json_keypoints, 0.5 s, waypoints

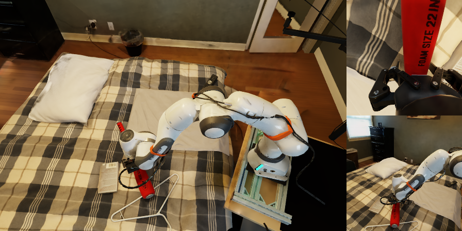R 635 265 -2, 0 1 -100, 64 77 1, 86. Camera 231 620 1187, 24 -53 -81, -91 -42 0
{"arm": {"points": [635.0, 264.5, 117.5, 601.3, 224.5, -2.8, 669.0, 306.1, -2.2]}}

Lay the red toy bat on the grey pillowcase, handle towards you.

{"arm": {"points": [634.7, 265.0, 120.9, 600.3, 224.8, 0.7, 668.6, 306.9, 1.1]}}
